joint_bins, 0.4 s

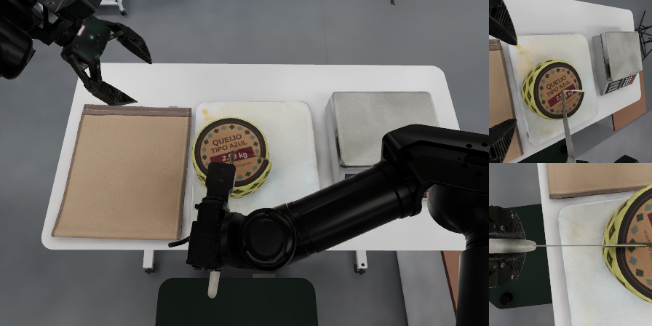R joints -89 -20 109 -129 -164 -28 -78, 261 39 147, 7 0 -100, -9 -100 -1, 16. L joints -90 42 -83 -57 34 4 -87, 562 189 300, -12 -63 -76, -98 18 0, 94. Camera 170 -9 866, 37 0 -93, 2 -100 1

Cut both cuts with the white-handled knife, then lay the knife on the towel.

137 132 141 139 138 129 139 0 128 128 128 128 128 128 128 255
